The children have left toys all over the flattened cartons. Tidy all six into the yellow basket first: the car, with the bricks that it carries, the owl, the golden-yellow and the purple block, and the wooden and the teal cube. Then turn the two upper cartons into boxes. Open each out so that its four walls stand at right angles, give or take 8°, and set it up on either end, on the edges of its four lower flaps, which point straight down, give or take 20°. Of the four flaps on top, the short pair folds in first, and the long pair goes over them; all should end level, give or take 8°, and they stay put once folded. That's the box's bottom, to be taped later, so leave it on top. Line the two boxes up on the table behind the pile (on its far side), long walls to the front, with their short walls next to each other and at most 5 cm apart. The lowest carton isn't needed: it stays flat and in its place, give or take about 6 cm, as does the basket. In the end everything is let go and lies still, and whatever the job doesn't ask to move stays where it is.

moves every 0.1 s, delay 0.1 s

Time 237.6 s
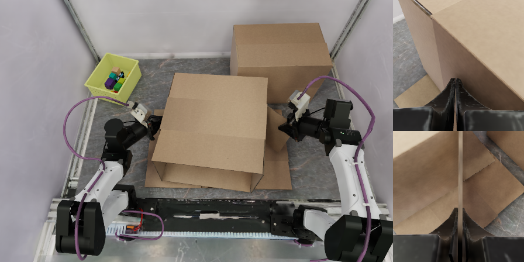C561 R558699360437550560568499573002 L462703376573507568568500427000

R481445476520490502499 L513443472499511498500
R480446471520489501499 L511441470499510498500
R481452470518488501499 L511445468498510498500
R481463471516487501499 L511453469497510498500
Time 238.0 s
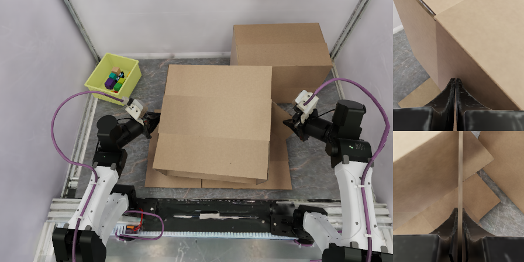C561 R558683357439539569567479571002 L462689371574506567568501426000

R482471473516487500499 L510459470497510498500
R481479475517485500499 L509464472498510498500
R481482477518485499499 L508464474500509498500
R482487481519484498499 L508466476501509498500
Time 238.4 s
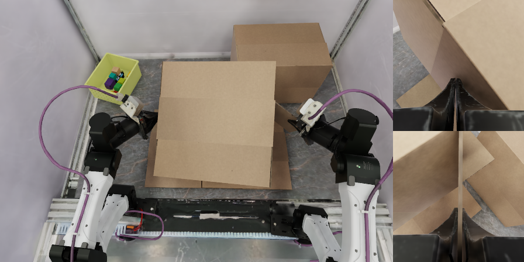C561 R558672351440528575564461566002 L462680366574508567567497426000

R482491484519483498499 L508467478502509498500
R482493488520483497499 L507468481503509498500
R482494491520482496499 L507468483504509498500
R483496493520482494499 L507469486505509498500
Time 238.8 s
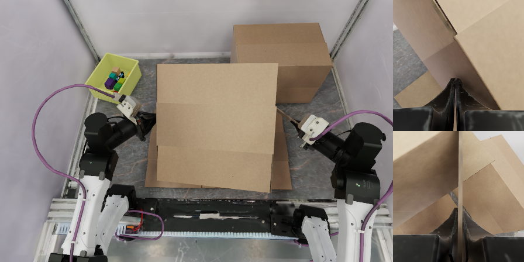C561 R557667347438517577559445559002 L461677362574510566567496426000

R484497495520482493499 L508469488506509498500
R484499496521483491499 L508471490507510498500
R485501498521483490499 L508472492508510498500
R486504499521483489499 L509473495508510498500
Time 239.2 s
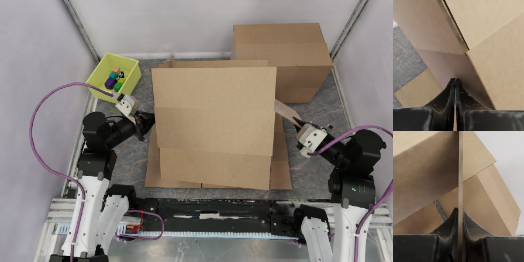C561 R557664348435508576551431552002 L460676362574512567568494427000

R487505501521484488499 L510474496509511498500
R487508503521485488499 L510476499509511498500
R487511504521485487499 L510478501511511498500
R488514506521486486499 L511480503512512498500
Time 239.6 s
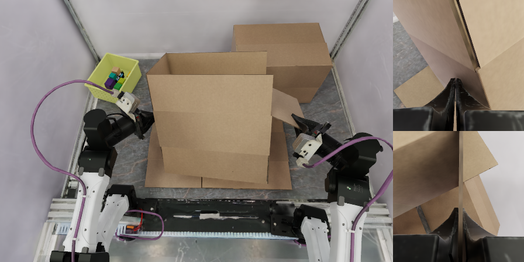C561 R556664350430502572538416539002 L459678364572514568569492428000

R489515507520487484499 L512484504512512498500
R490519510519488484499 L514490505512513497500
R490522511519489483499 L514494505511514497500
R490520507514490488499 L514488500511514497500
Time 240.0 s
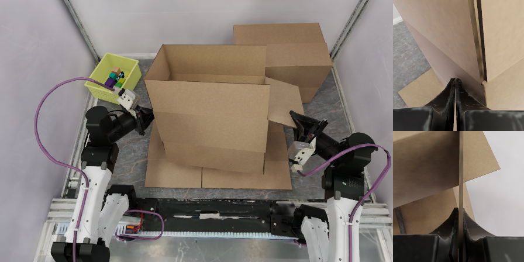C561 R556666353426499568524406525002 L459681369571514569570492429000

R490519505513491488499 L514486499511514498500
R489515503513492489499 L514486498511513498500
R489516502512492489499 L514487497511513498500
R489518502508493491499 L514488495510513498500
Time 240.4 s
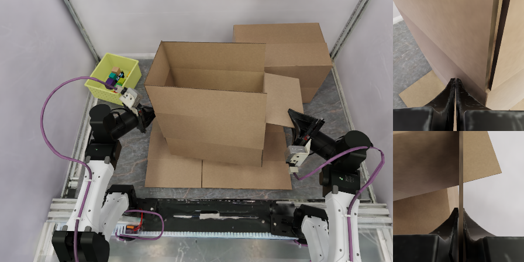C561 R556669356425500566512402513002 L459685373572513569570492429000

R490519500506494492499 L514487492510513498500
R490519498506494493499 L514486491510513498500
R490521497506494493499 L514487490510514498500
R490522496506494492499 L514488490509514498500
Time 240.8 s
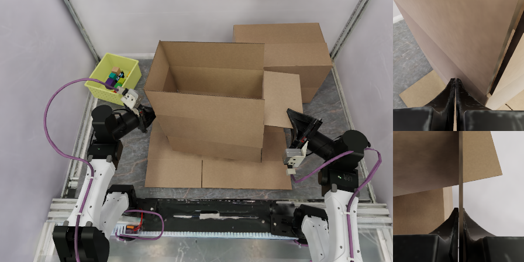C561 R556670357424500565505400507002 L459687374571513569570492429000

R489520496506495492499 L514489489509514498500
R489517496505495494499 L515488488509514498500
R490516496502495496499 L515485488508514498500
R491515497500495498499 L516482487508514498500
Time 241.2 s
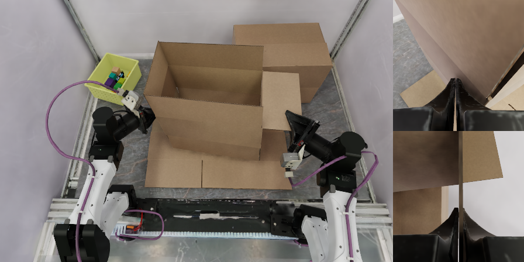C561 R556672357424501564499400501002 L458689375571513569570493429000

R492514498499496499499 L516480487509515498500
R492515498498496499499 L516481487508515498500
R492515498498496499499 L516481487508514498500
R492515498498496500499 L516481487508515498500
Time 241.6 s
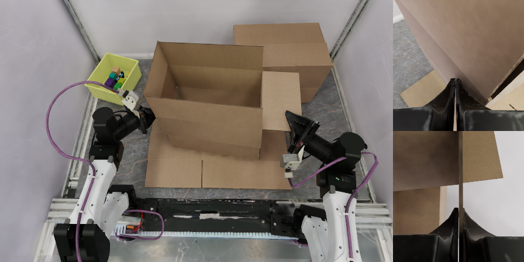C561 R555672356424501564497400499002 L458690375571512570571493429000

R492515498497496500499 L516481487508515498500
R492515498497496500499 L516481487508515498500
R494520499497497500499 L514479484508514498500
R496525500496498499499 L512476482508513499500
R497531501496498499499 L511476479508513499500
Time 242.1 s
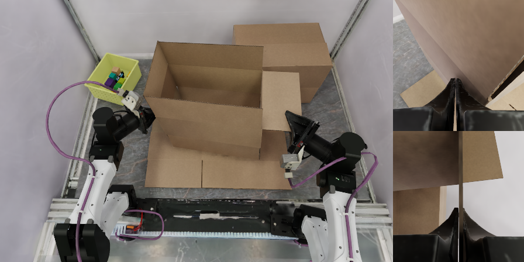C561 R555672356424502564497400498002 L458690375571512570571493430000

R497533501496499499499 L511477476508513499500
R499534503496500499499 L511480477507513499500
R501532504497501498499 L511483479506513499500
R501523504 L513487481505513499500
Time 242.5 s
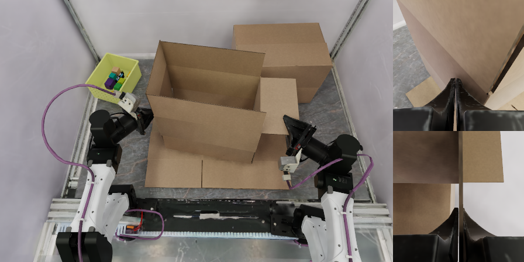C561 R556679356424504564497400503002 L456687373569509572572497431000

R502521504500502498499 L513493483504513499500
R503519505500503498499 L512497485503512499500
R504520505500503498499 L511500486502511500500
R504515505501503498499 L511498487503511500500
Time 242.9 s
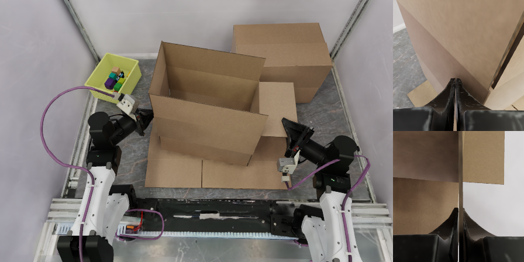C561 R556683357424506564496400504002 L456687373569509572572497431000

R504517505500503499499 L511497488504511500500
R505519505500504499499 L510500489504510500500
R505521505499504499499 L510502491504510500500
R506523506499504499499 L509501492504509500500
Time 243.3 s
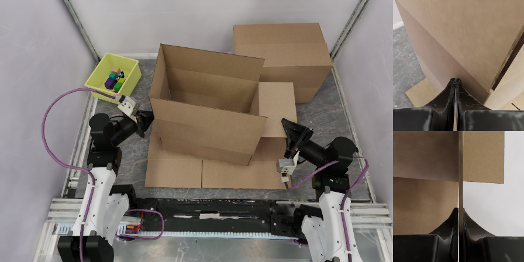C561 R556684357424505565495400502002 L456688372569509572572497431000

R506521506498504499499 L509497492505509500500
R505520505497504500499 L509494492505509500500
R505519505496504500499 L508492492505509500500
R505519504496504500499 L508492492505509500500
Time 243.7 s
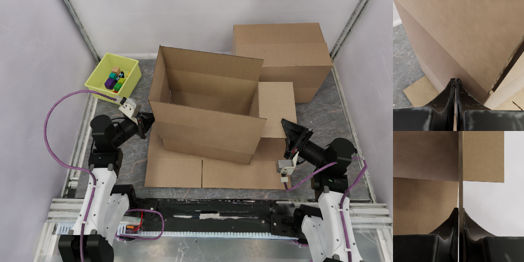C561 R556685357424504565494400500002 L456691372569509571572497431000

R505518504496504500499 L508492492505509500500
R505518504496504500499 L508492492505509500500
R505519504496504500499 L508492492505508500500
R505519504496504500499 L509492492505508500500
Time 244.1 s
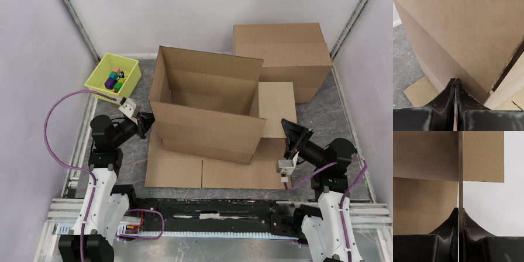C561 R556685357424504565494400500002 L456691372570509571572497430000

R505519504496504500499 L508492492504508500500
R505519504496504500499 L508491493504508500500
R505518504496504500499 L508491493504508500500
R505519504495507500499 L507491493504508500500
R505519503495509500499 L505491494504508500500
R505519502495511500499 L503491495505507500500
R505521502494512501499 L502491495505507500500
